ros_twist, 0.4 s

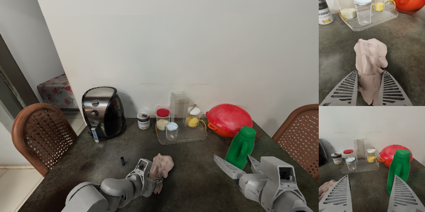R 211 -255 235, 93 2 -38, 1 -100 -3, 119. L 266 51 25, 60 -34 -72, -48 -88 1, 64. Base. Camera -117 26 662, 87 0 -50, 0 -100 -1

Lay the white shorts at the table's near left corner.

right_twist: {linear: {x: 0.000, y: 0.000, z: 0.000}, angular: {x: 0.00, y: 0.00, z: 0.00}}
right_gripper: {position: 0.119}
left_twist: {linear: {x: -0.002, y: 0.003, z: 0.005}, angular: {x: 0.00, y: -0.01, z: 0.00}}
left_gripper: {position: 0.000}
cmd_vel: {linear: {x: 0.000, y: 0.000}, angular: {z: 0.000}}
